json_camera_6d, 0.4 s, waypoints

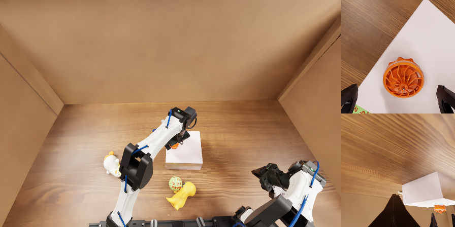R 383 272 724, -34 13 93, -81 46 -37, 0. L 15 148 817, -14 52 84, 82 -42 39, 89. Camera 873, 0 -63 -78
{"right": {"position": [0.383, 0.272, 0.724], "rotation": [0.477, 0.877, 0.053, -0.808, 0.462, -0.365], "gripper": 0.000}, "left": {"position": [0.015, 0.148, 0.817], "rotation": [-0.552, -0.747, 0.371, 0.823, -0.415, 0.388], "gripper": 0.089}}

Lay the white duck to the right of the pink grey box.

{"right": {"position": [0.383, 0.272, 0.724], "rotation": [0.478, 0.877, 0.052, -0.808, 0.462, -0.366], "gripper": 0.000}, "left": {"position": [-0.034, 0.122, 0.770], "rotation": [-0.593, -0.744, 0.308, 0.797, -0.487, 0.358], "gripper": 0.095}}
